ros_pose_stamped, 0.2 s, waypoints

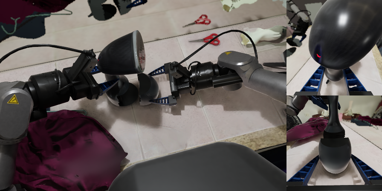R 442 -101 45, 16 92 -35, 98 -17 -1, 99. L 461 26 167, 31 -85 -44, -94 -34 0, 46. Camera 130 6 741, 38 -10 -92, -24 -97 0
right_pose: {position: {x: 0.4418, y: -0.1011, z: 0.0447}, orientation: {x: -0.629, y: -0.526, z: -0.436, w: 0.369}}
right_gripper: {position: 0.0990}
left_pose: {position: {x: 0.4613, y: 0.0260, z: 0.1665}, orientation: {x: 0.694, y: -0.486, z: 0.434, w: 0.306}}
left_gripper: {position: 0.0456}

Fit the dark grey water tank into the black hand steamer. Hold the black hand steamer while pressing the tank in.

right_pose: {position: {x: 0.4470, y: -0.0711, z: 0.0476}, orientation: {x: -0.628, y: -0.527, z: -0.435, w: 0.373}}
right_gripper: {position: 0.0579}
left_pose: {position: {x: 0.4613, y: 0.0260, z: 0.1665}, orientation: {x: 0.694, y: -0.486, z: 0.435, w: 0.305}}
left_gripper: {position: 0.0000}
